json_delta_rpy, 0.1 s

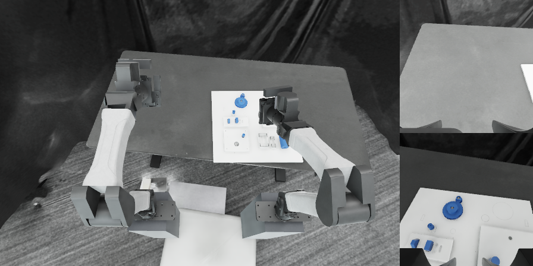R 359 -200 108, 80 14 -58, 17 -99 0, 37. L 342 248 229, 75 -1 -66, -2 -100 -1, 74. Camera -131 50 871, 47 1 -88, 1 -100 -1

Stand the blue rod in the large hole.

{"right": {"position": {"x": 4.7, "y": -7.6, "z": -0.8}, "rotation": {"roll": -0.4, "pitch": 2.0, "yaw": -1.5}, "grip": 0.51}}
